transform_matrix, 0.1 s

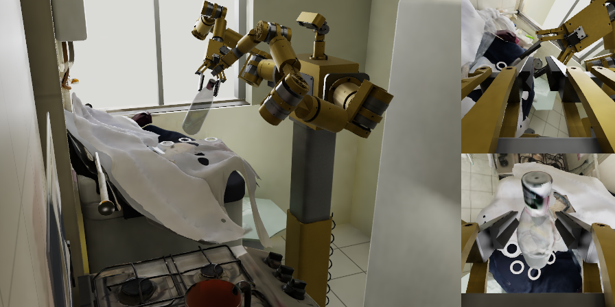R 379 -128 436, 36 52 -77, 93 -12 35, 56. L 365 -45 533, 10 -88 -47, -82 -35 46, 18. Camera 936 1678 854, -32 -88 -34, -94 34 0
right matrix: -0.093 0.930 0.356 0.379 0.844 -0.116 0.523 -0.128 0.528 0.349 -0.774 0.436; gripper: 0.056
left matrix: 0.565 -0.818 0.105 0.365 -0.338 -0.345 -0.876 -0.045 0.753 0.459 -0.471 0.533; gripper: 0.018

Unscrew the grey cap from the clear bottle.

right matrix: -0.093 0.930 0.355 0.379 0.844 -0.116 0.524 -0.128 0.529 0.348 -0.774 0.436; gripper: 0.009
left matrix: 0.457 -0.884 0.097 0.363 -0.434 -0.317 -0.843 -0.052 0.776 0.343 -0.529 0.532; gripper: 0.029
